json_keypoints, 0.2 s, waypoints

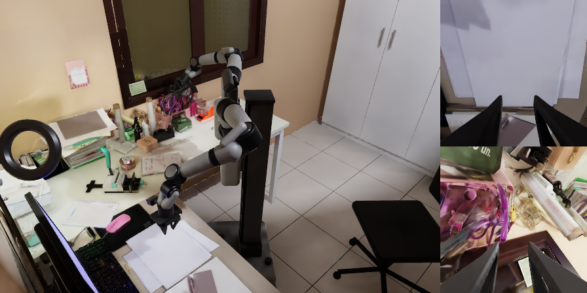R 327 -553 250, 60 8 -80, 44 80 41, 33. L 294 447 140, 0 0 -100, -77 -64 0, 35. Base. Camera 127 1309 1111, -3 -82 -56, -100 4 0
{"right": {"points": [255.2, -563.0, 345.9, 315.0, -574.8, 239.1, 338.6, -532.2, 261.0]}, "left": {"points": [293.5, 447.5, 260.0, 272.5, 429.6, 140.0, 314.8, 464.7, 139.9]}, "base": [0.0, 0.0, 0.000]}

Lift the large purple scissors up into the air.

{"right": {"points": [257.6, -568.0, 347.3, 317.6, -579.5, 240.6, 340.8, -537.1, 262.2]}, "left": {"points": [293.5, 447.4, 259.9, 272.2, 429.3, 139.9, 315.2, 465.0, 139.9]}}
